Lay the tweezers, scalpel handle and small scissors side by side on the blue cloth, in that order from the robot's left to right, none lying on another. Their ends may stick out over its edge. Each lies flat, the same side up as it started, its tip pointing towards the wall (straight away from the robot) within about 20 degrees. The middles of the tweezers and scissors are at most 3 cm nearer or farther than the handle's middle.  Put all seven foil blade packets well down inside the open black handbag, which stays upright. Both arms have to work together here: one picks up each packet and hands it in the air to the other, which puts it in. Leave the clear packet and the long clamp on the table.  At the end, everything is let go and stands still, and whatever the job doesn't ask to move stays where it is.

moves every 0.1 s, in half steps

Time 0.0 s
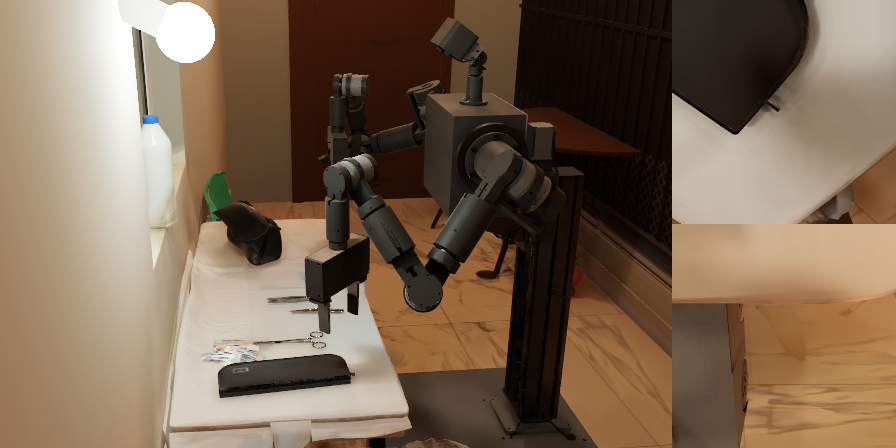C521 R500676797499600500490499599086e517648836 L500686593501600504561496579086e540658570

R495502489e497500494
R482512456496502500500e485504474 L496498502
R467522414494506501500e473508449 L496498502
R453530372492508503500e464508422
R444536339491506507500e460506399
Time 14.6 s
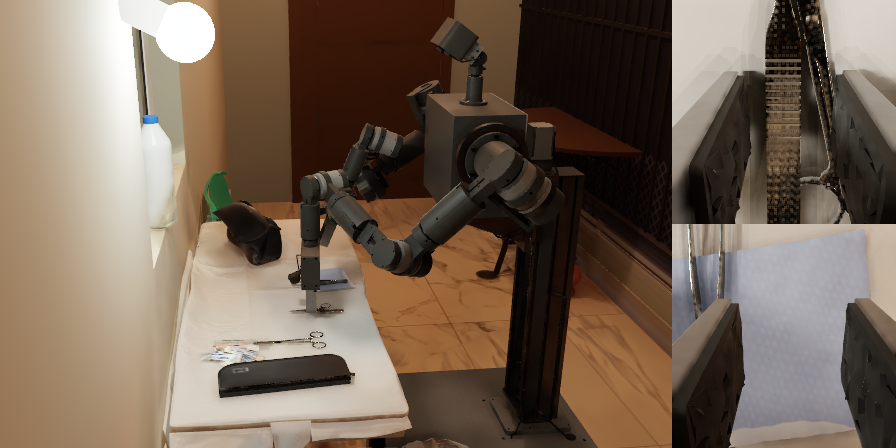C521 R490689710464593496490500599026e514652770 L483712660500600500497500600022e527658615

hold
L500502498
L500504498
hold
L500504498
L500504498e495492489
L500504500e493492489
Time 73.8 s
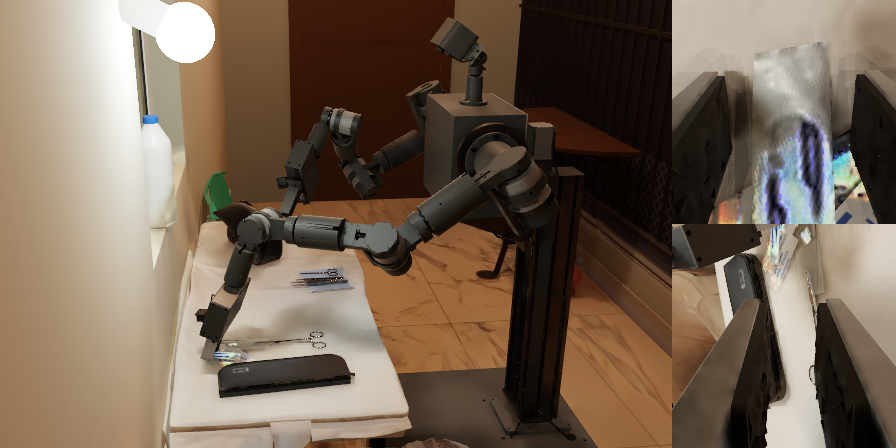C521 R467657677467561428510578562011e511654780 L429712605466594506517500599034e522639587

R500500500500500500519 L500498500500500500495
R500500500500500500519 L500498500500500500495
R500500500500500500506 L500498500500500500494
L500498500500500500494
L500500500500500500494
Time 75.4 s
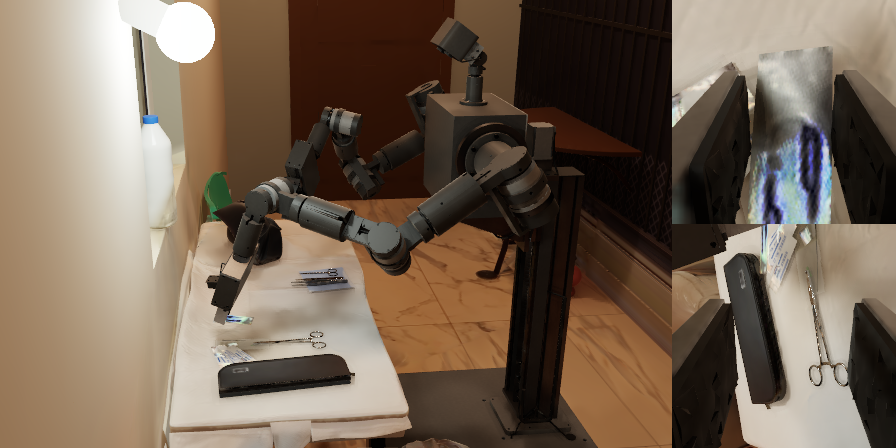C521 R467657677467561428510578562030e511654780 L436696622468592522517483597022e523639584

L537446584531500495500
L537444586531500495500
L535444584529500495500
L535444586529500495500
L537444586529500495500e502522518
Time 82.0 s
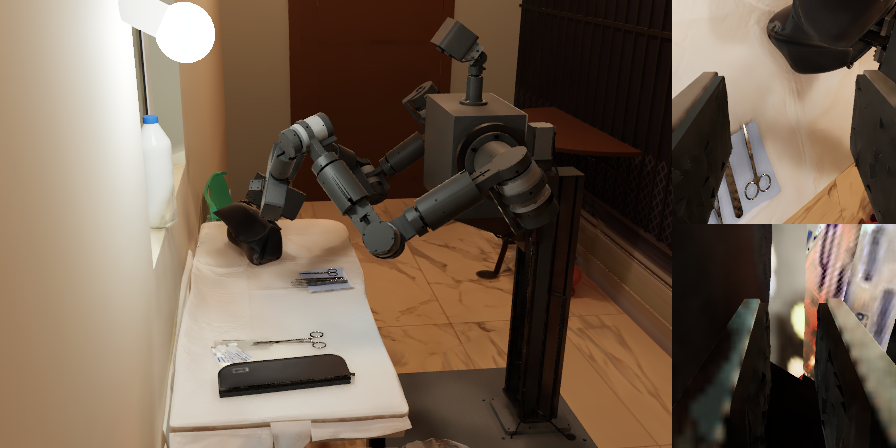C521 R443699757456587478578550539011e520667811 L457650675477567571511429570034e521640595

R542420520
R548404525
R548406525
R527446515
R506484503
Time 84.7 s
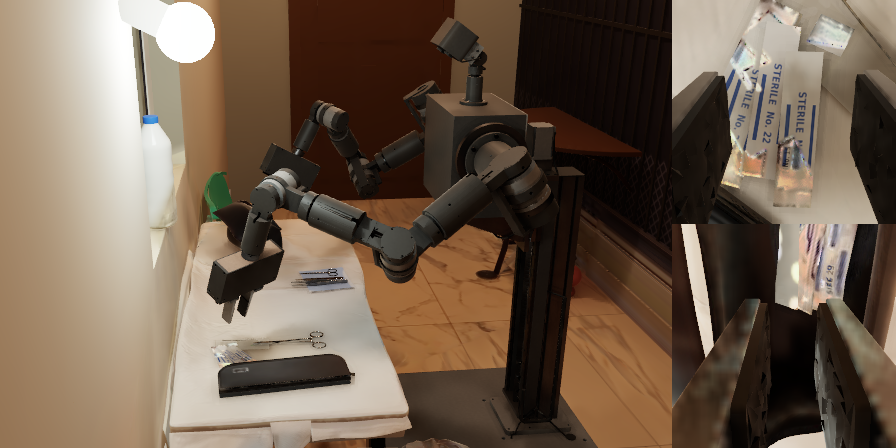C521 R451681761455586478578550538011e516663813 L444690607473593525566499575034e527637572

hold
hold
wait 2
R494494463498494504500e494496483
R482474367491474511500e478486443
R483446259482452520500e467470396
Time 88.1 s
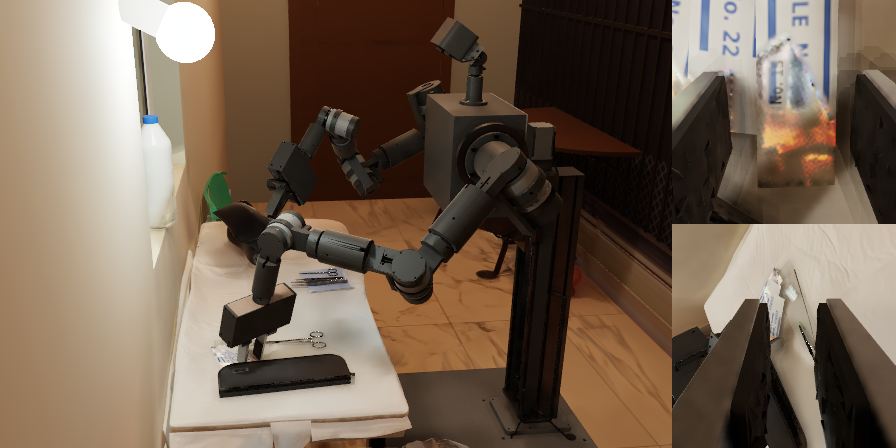C521 R458659680458565437532576557011e510651777 L451713601479595522572500569034e533647569

L500504500
L500506500
L500506500
L500500500
L500500500
L502500500
hold
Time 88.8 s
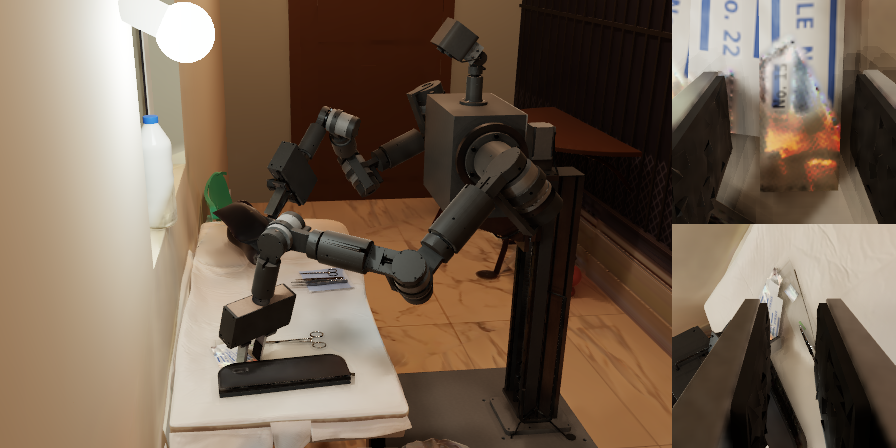C521 R458659680458565437532576557011e510650777 L451713601479595522572500569034e533647569

hold
R498500500500500500519 L500502500500500500495
R500500500500500500519 L500500500500500500495
R500500500500500500506 L500500500500500500494
L500500500500500500494
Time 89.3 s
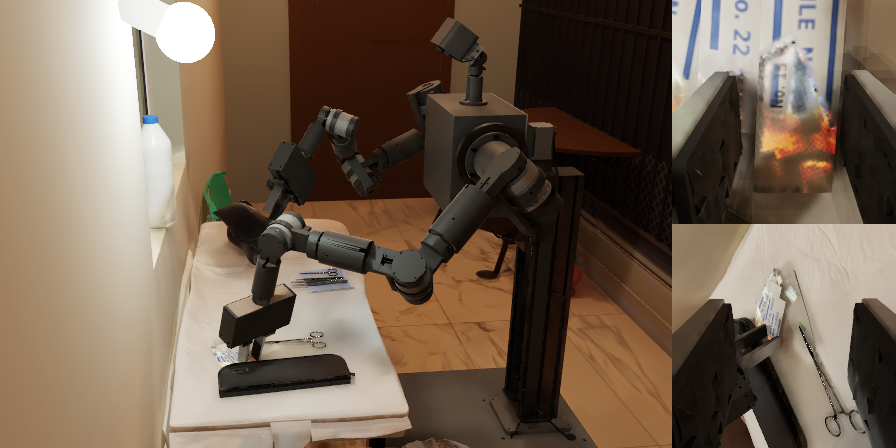C521 R458659680457565437532576557030e510650777 L451713601479595522572500569026e533647569

L500500500500500500494
L500500500500500500494
L500500500500500500494
L500500500500500500494
L500500500500500500495
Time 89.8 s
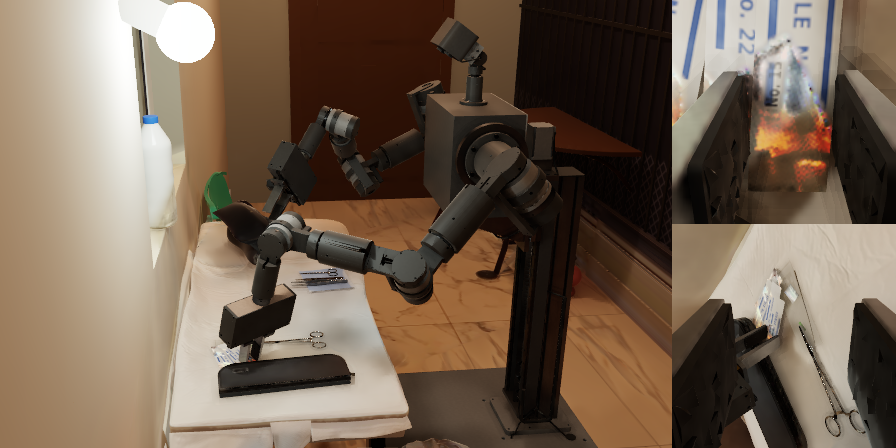C521 R458659680457565437532576557030e510650777 L451713601479595522572500569023e533646569

L501474506500500500495
L503448512500500500507
L507442545511496491500
L510442577520490484500
L513442592524490482500
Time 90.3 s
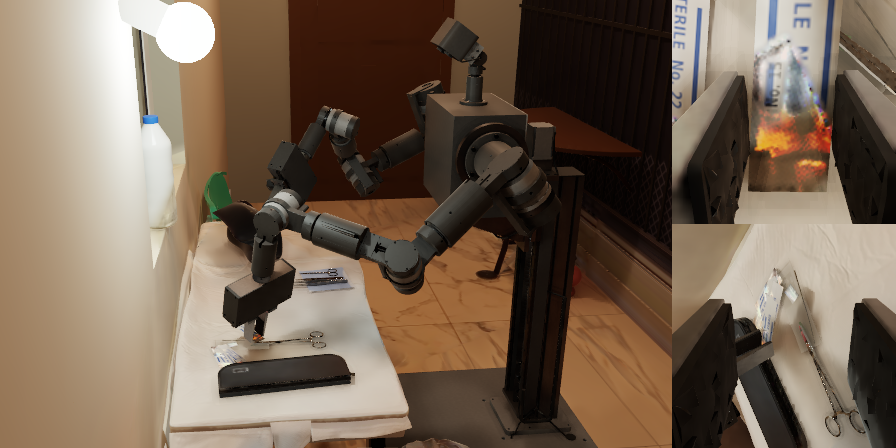C521 R458659680457565437532576557030e510650777 L454702612486594530568487572023e529642573

L513442590524490482500
L513442590524490482500
L513442592524490482500
L513442590524490482500
L513442590524490482500
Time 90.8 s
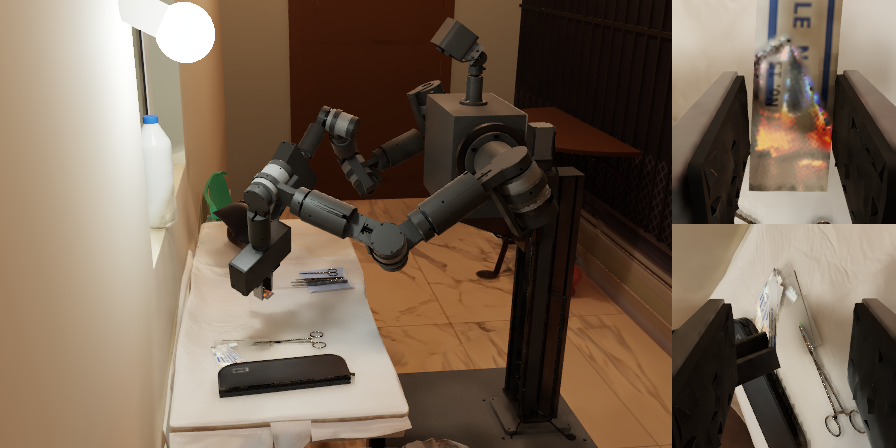C521 R458659680457565437532576557030e510650777 L457687636497587550556460573023e523637582

L513442590524490482500
L513442592524490482500
L513442590524490482500
L513442590524490482500
L513442590524490482500e491502543
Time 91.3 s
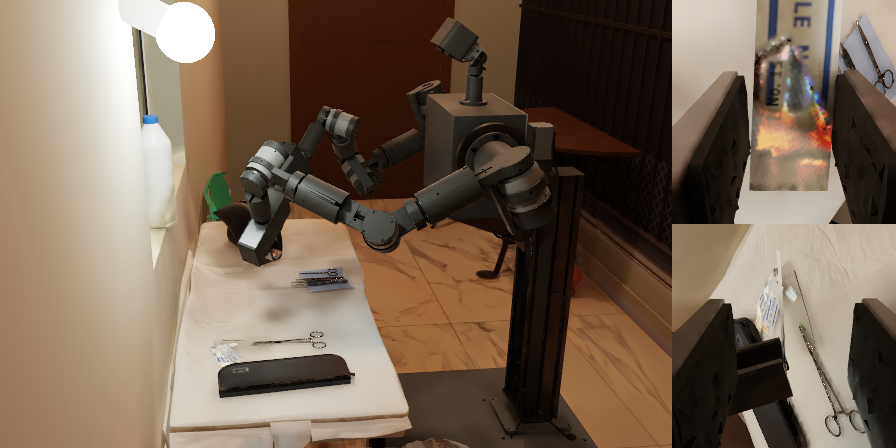C521 R458659680457565437532576557030e510650777 L461672660504573568540437566023e520634591

L515442590524490482500e493506544
L519446570513494489500
L523448551
L519460534
L513472526
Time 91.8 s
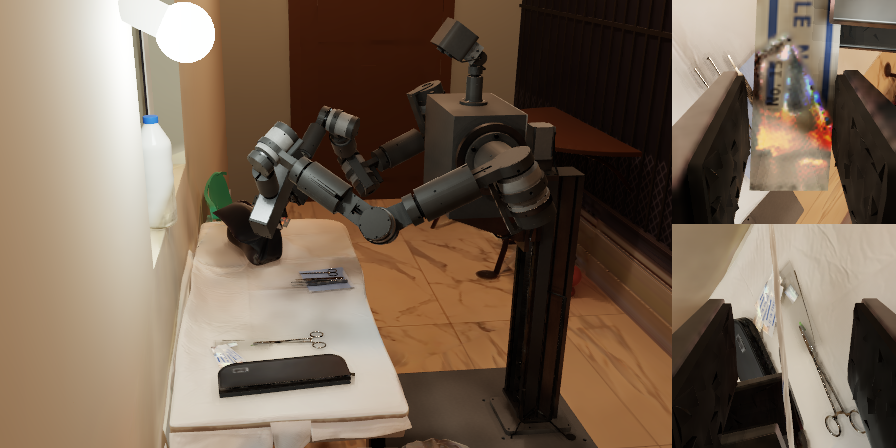C521 R458659680457565437532576557030e510650777 L465659675506567574533429562023e519634598

L507486513
L504496504
hold
hold
hold
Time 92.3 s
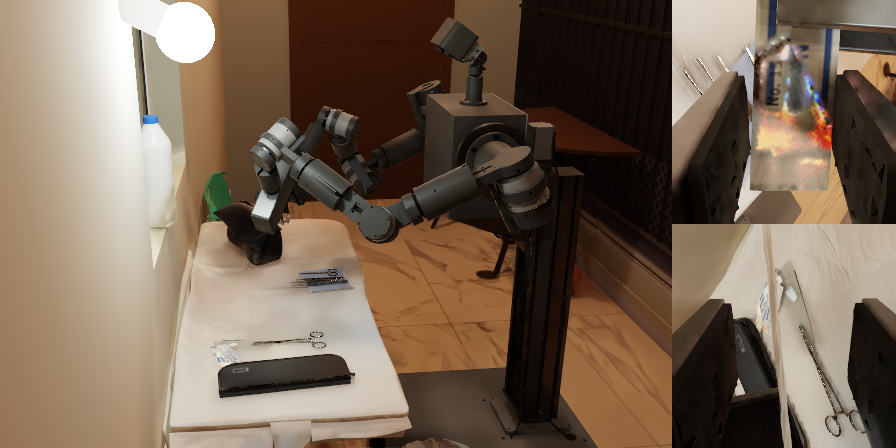C521 R458659680457565437532576557030e510650777 L466658676506567574533429562023e519634598

R500500500500500500470
R500500500500500500470
R500500500500500500492
hold
hold
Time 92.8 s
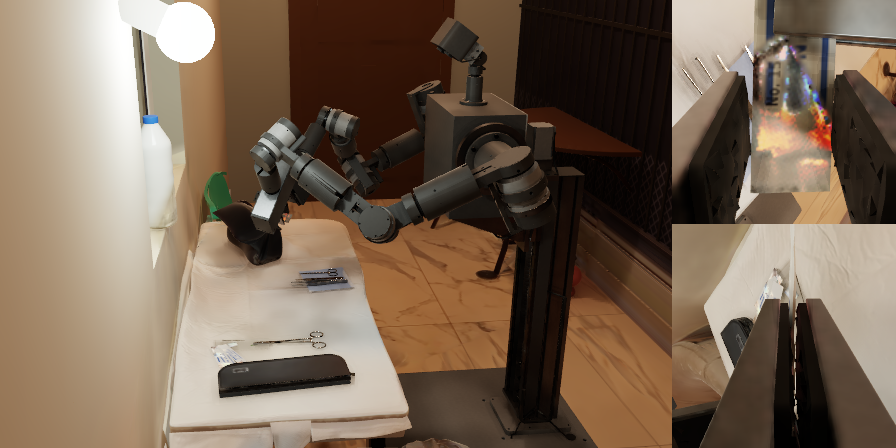C521 R458659680458565437531576557001e510650777 L466658676506567574533429562023e519634598

hold
L498498498500500500514
L498498498500500500513
L493480487
L488460477
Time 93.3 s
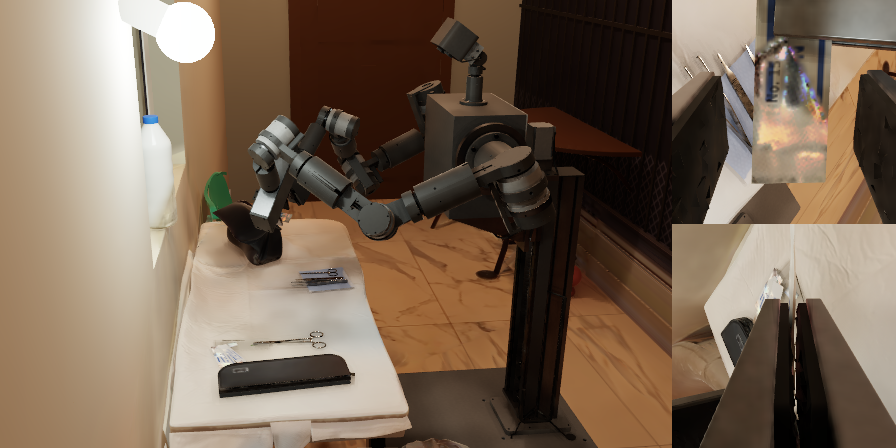C521 R458659680458565437532576557001e510650777 L465655674506567574533429562036e518632598

L492470485
L496490496
hold
hold
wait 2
R494504519502504498500e499502508
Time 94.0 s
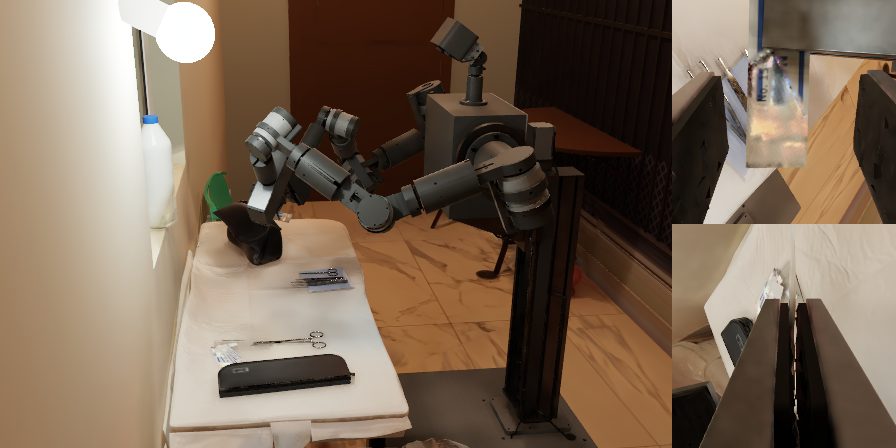C521 R458659680457566438532575557001e510651779 L464652673506567574533429562036e518628598

R481518570505512490500e495510532
R466532637508524483500e493520564
R460542695510534479500e497528590
R470546732514540477500e505530607
R486544750516544478500e512526614
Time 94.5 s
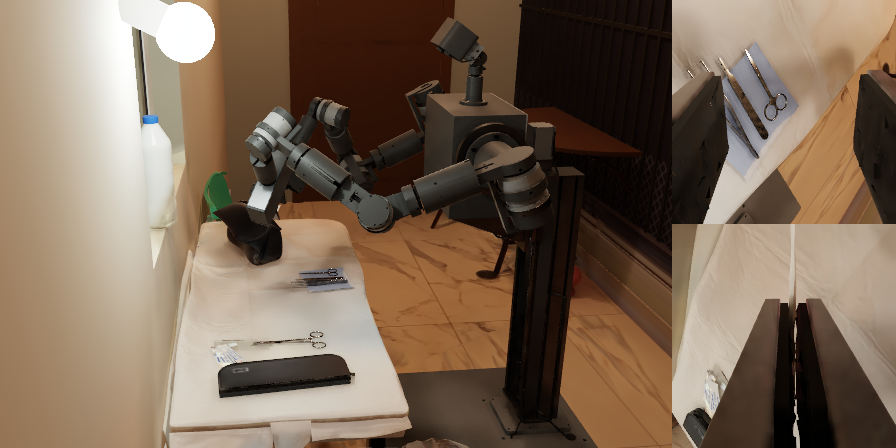C521 R450667726455578457559563551001e510656797 L464652673506567574533429562036e518628598

R507536746516544480500e521522611
R521526721516540484500e526516599
R526518674513530489500e524510577
R519510605509518493500e517506548
R510504539502508496500e506502519
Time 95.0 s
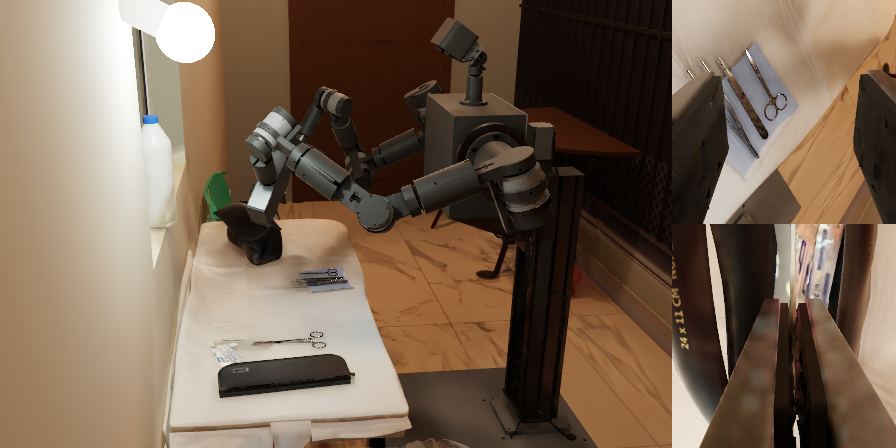C521 R454673769455587478578550538001e515659817 L464652673506567574533429562036e518628598

R503500508
hold
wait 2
R491512493e502504498
R468542477498500498500e507512493
R445580464e515524488
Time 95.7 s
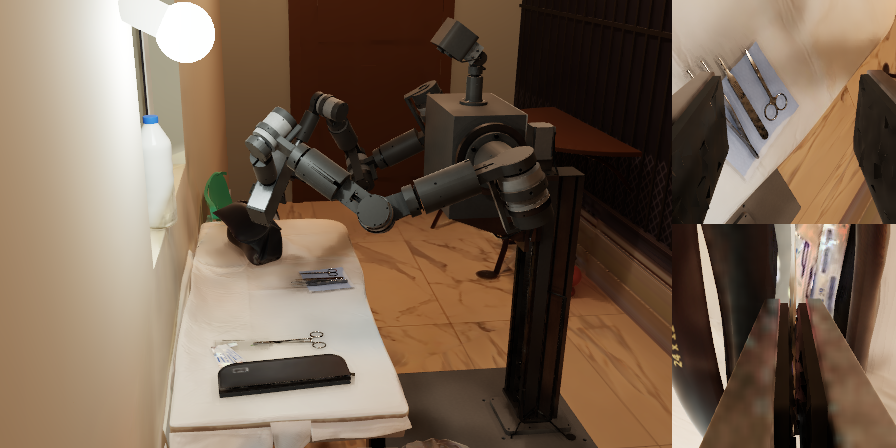C521 R450679767456587478579550537001e516661817 L464652673506567574533429562036e518628598

R433610463e522530486
R437622471e524532486
R452610483502500502500e521528488
R471574491e515518492
R490530497e504506496
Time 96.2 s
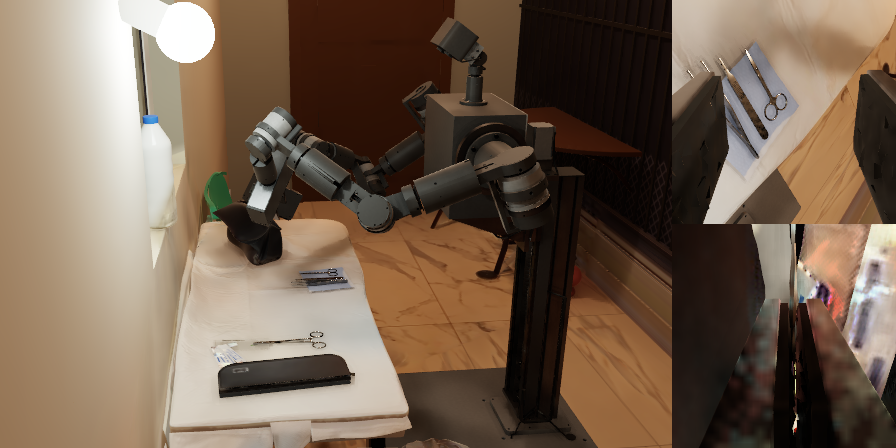C521 R438704762456587478578549538001e520667814 L464652673506567574533429562036e518628598

R498506500
hold
hold
hold
R500500500500500500514
R500498500500500500510
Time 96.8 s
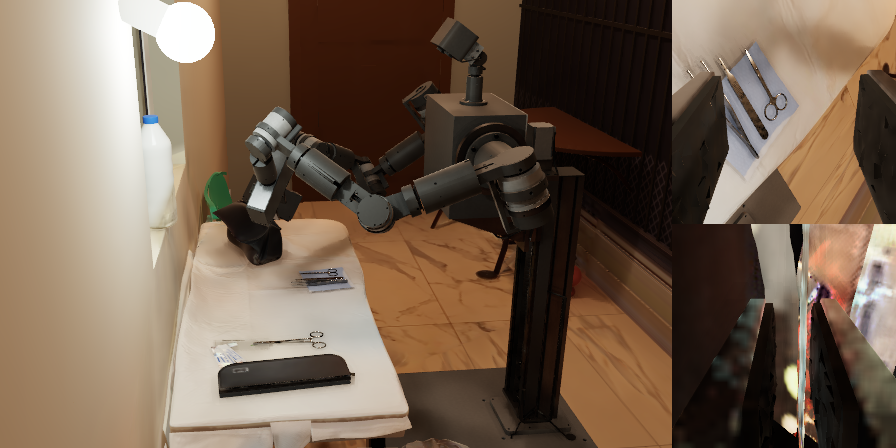C521 R438704761456587478578549538012e520667814 L464652673506567574533429562036e518628598

R502498500
R502498500
R517470508
R531440515
R534430518
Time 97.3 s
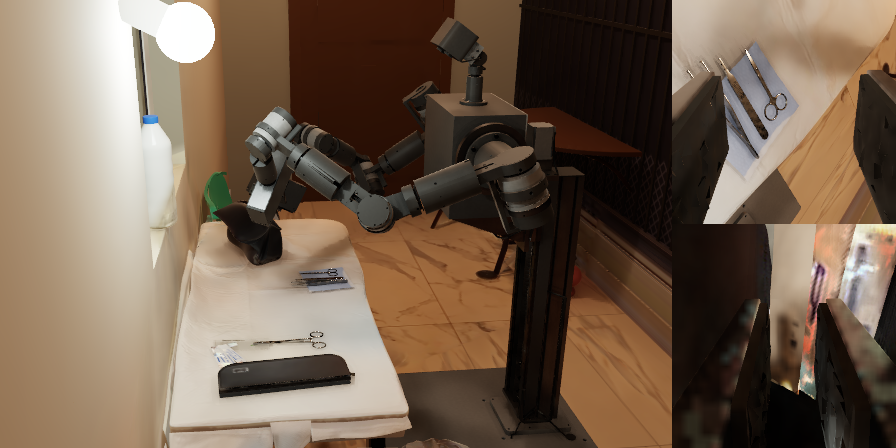C521 R442696763455587478578550538011e520666816 L464652673506567574533429562036e518628598

R534432518
R534432518
R534432520
R519460512
R504488502
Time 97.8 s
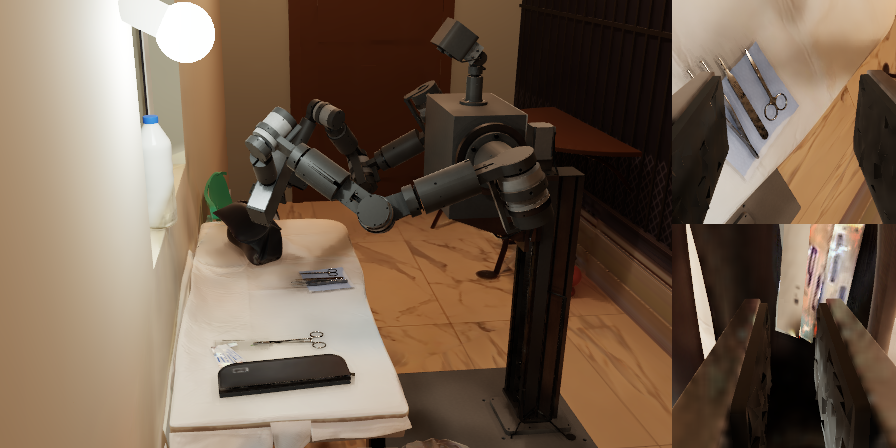C521 R449681767455586478578550538011e517662818 L464652673506567574533429562036e518628598

hold
hold
L495506493498500504500e500502498
L481524474495502512500e501504488
L461544448488502519500e504504478
L446562418481500524500e505506468
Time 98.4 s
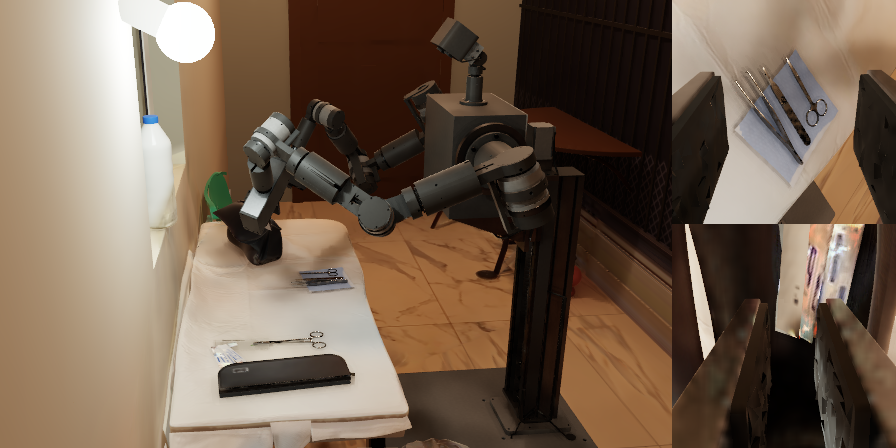C521 R449681767455586478578550538011e517662818 L458658665500572569542437566036e518628594

L439574393475504532500e508510459
L439584373468508533500e511510455
L442586359464510532500e513510453
L449582350463512530500e515510451
L457574349461514526500e517508455
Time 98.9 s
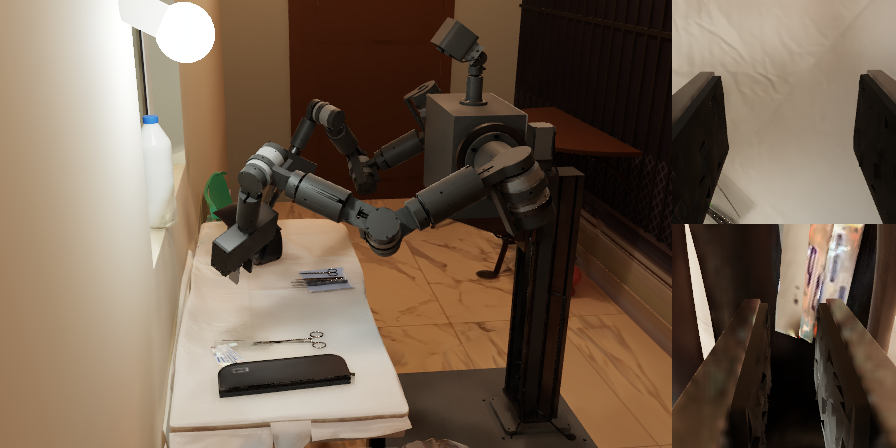C521 R449681767455586478578550538011e517662818 L443679630481587546563475573036e521631583

L469562358461514522500e516506461
L478548379466514517500e514506465
L488536406475512511500e511504475
L494520443485506507500e508502483
L498508478494502501500e503500492
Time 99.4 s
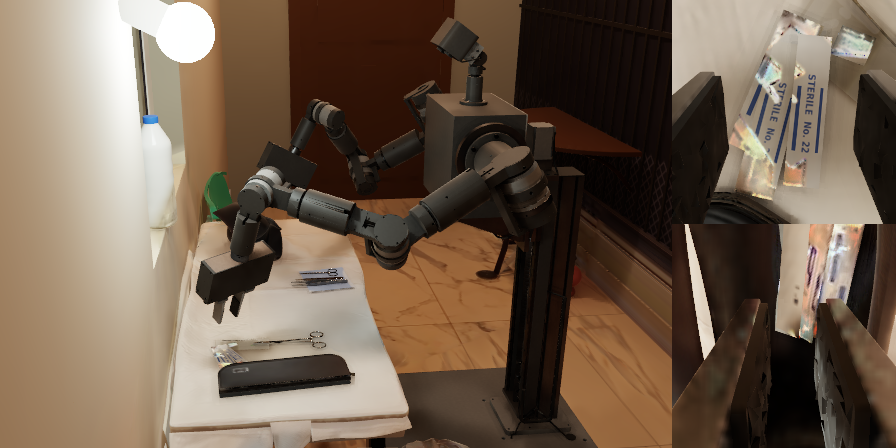C521 R449681767455586478578550538011e517662818 L439689605474593527572500570036e524632576

hold
hold
hold
hold
R499496476500494502500e495498489
R498486407497482510500e486496460
